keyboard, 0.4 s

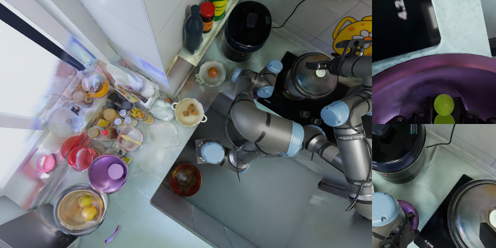R 597 774 353, -4 88 47, 100 0 9, 88. L 436 1178 336, -8 98 -18, -73 -18 -66, 31. Camera 1202, 0 100 10, 100 0 0

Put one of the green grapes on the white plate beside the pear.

L> x8
